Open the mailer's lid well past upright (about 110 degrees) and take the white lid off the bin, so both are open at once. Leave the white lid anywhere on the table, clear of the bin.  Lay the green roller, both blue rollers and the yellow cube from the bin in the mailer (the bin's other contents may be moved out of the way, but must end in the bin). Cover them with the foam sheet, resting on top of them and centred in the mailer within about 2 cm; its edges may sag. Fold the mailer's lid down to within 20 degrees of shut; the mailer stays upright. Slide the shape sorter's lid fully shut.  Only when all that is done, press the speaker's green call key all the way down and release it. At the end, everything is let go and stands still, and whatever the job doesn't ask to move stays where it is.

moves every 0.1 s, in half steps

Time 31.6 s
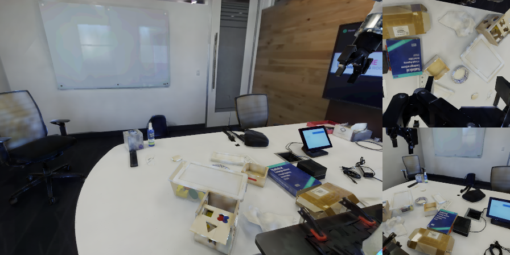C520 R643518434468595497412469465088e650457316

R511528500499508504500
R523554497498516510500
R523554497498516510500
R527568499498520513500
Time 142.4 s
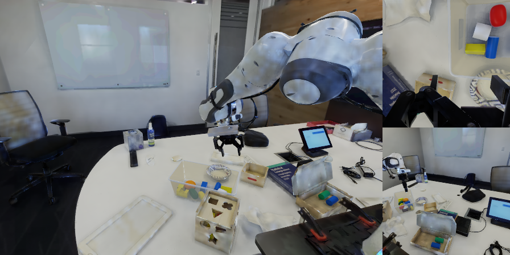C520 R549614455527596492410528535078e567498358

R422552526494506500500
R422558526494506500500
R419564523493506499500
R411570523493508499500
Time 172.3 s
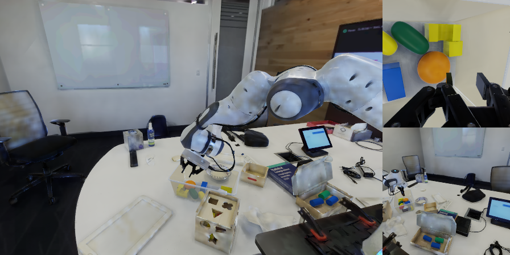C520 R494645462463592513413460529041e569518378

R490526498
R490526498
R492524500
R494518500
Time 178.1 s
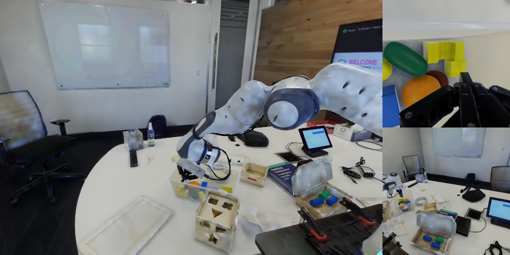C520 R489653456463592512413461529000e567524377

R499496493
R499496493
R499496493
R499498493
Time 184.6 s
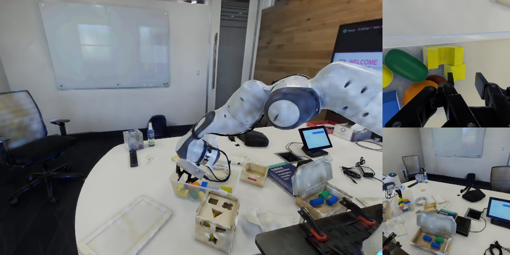C520 R488653454462592513414460531039e567523376

R493530507
R490532510
R490528513
R487528515
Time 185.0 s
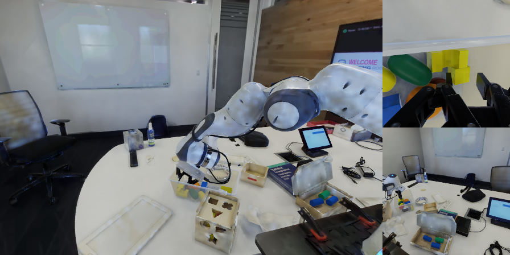C520 R489656454463592513413460531041e567525376

R484530515
R484532515
R484532515
R486532517
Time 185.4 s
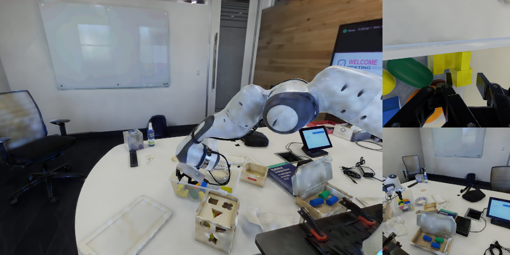C520 R488657454463592513413460530041e566527376

R487532515
R489534514
R489534514
R489532514
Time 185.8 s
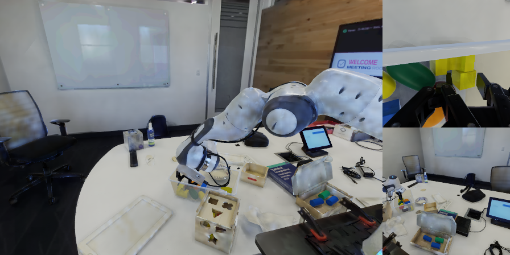C520 R489660454463592513413461530041e566529376

R489532514
R489526514
R489522514
R489518514
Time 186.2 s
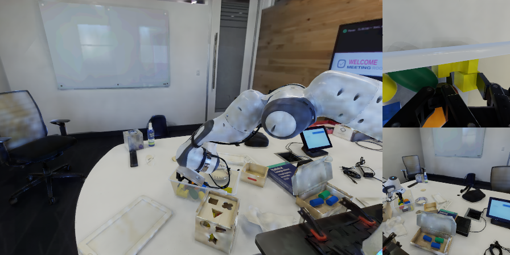C520 R489661454463592513413461530041e566530377

R487516513
R487516513
R487516513
R490514513
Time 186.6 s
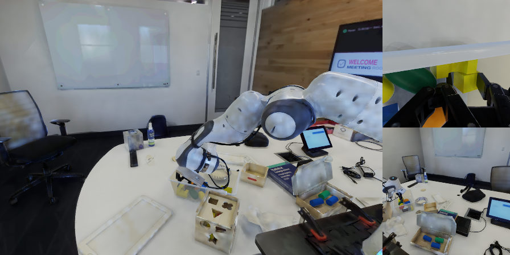C520 R488662454462592513414460530041e566531377

R493512510
R499512507
R501512501
R503512500
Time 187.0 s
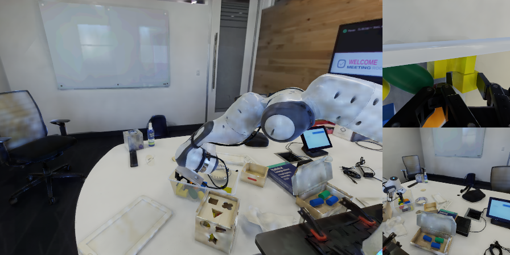C520 R487662456461591514414459530041e567533377

R504512499
R500500500500500500500
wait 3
R501506499
R504510499
R509512497
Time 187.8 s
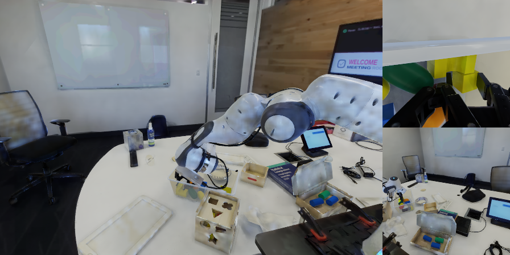C520 R487662456461591514414458530041e567533378

R513512496
R518512493
R523512492
R526510489
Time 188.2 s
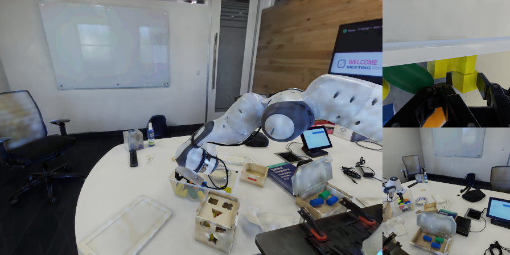C520 R486662456460590514415457530041e567533378

R528508489
R526500489
R524494490
R520490492
R516486493
R516488493
R516488493
R516488493
R516488493
R516488493
R516488493
R516488493
R516488493
R518488490
R523488489
R526488489
R530488488
R533488485
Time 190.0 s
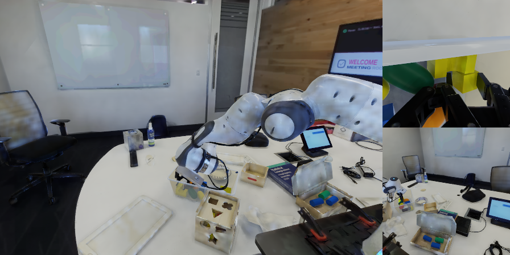C520 R487662456460590515415457530041e567533379

R536488485
R537490483
R538490482
R537490481
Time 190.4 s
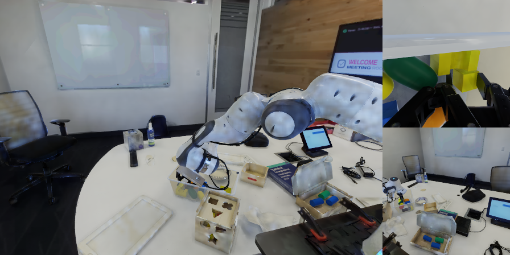C520 R488662457460590515415457530041e568532379

R537492478
R534492478
R531492478
R529494478
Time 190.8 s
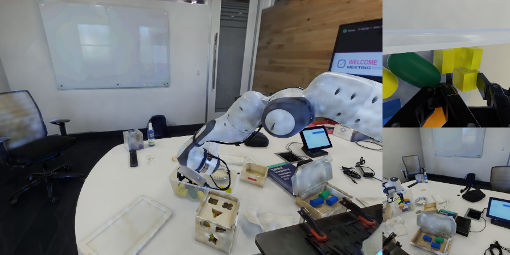C520 R489662456460590516415457530041e568531379

R527494479
R500500500500500500500
R500500500
hold
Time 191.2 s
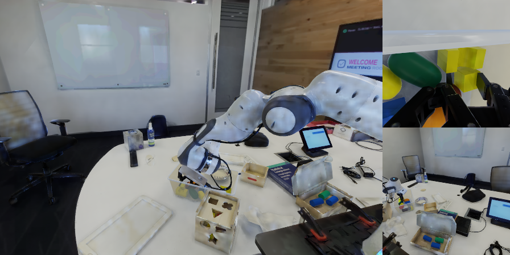C520 R490662456460590515415457530041e568530379

hold
hold
hold
hold
hold
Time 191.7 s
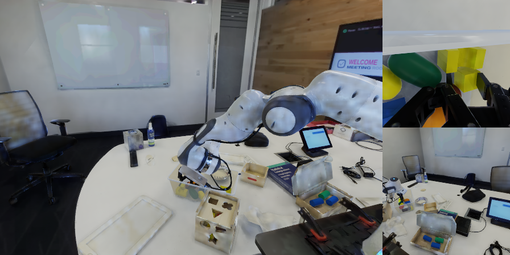C520 R490662456460590515415457530041e568530379

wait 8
R496502501499500496509
R491502503496498490509
R490504504493498487507
R489506503492498483500
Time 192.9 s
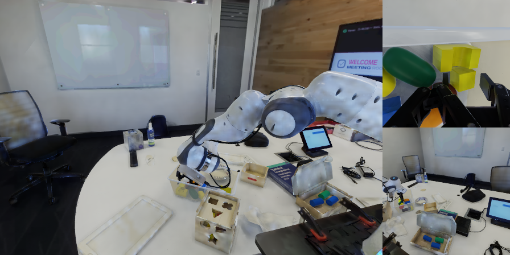C520 R489661456461591514414459529051e567531378

R493508501494500486500
R499510501494500489500
R503510500497502491500
R507510501496502493500
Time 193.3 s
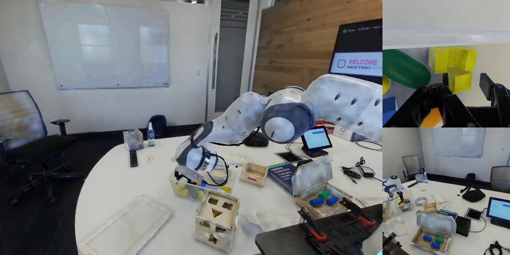C520 R487661457464592513413461529050e566533376

R507508501496502493500
R507506501496500493500
R504504501497500494500
hold
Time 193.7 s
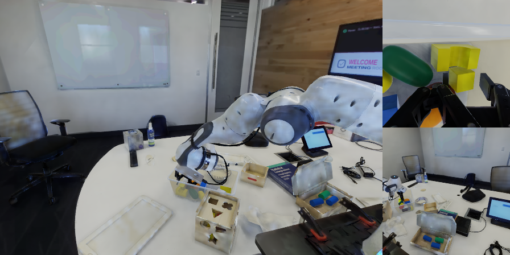C520 R488662457466593512412464530050e566533376

hold
hold
hold
hold
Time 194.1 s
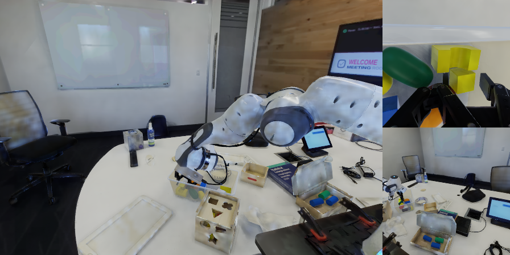C520 R488662457467594512411465530050e566534376

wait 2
R501502499
R501506499
R503508497499502501500
R503510497
R501508499
R499506499
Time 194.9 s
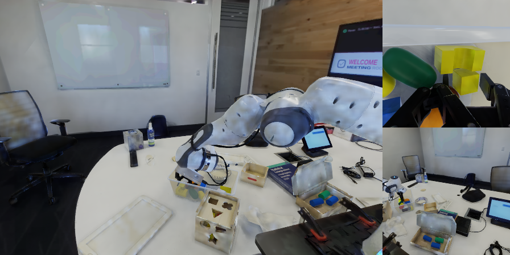C520 R489663456467594511411465530050e566534376

hold
hold
hold
hold
R497500500500502503460
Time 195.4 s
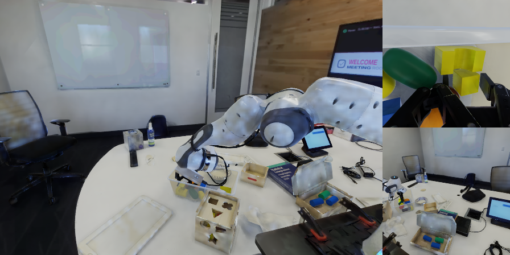C520 R489664456467594511411465530050e566535376

R497500500500502503460
R497500500500502503460
R497500500500502503462
R500500500500500503467
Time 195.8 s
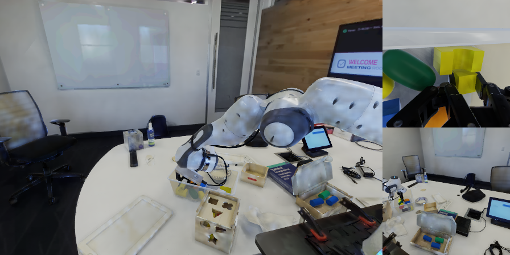C520 R488663456467594511412465531034e566535376

R500500500501500501467
R501500499500500500467
R503502500
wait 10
R504486499
R506470497
R510448496
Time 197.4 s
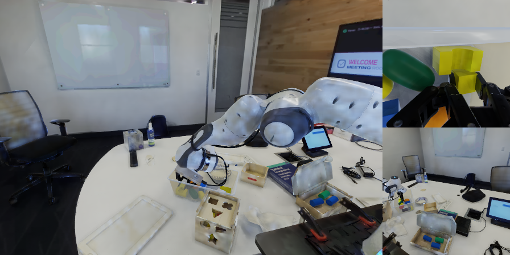C520 R488663457466593511412464531033e566534376

R514426494
R527386490
R540354483
R565336475499498499490
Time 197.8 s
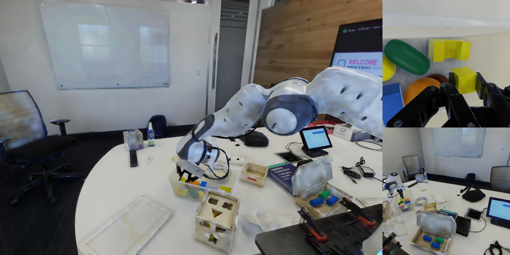C520 R490652458466593512412463530033e567524376

R560370470
R577372461499496496490
R590398460499494493490
R602414461497492491490
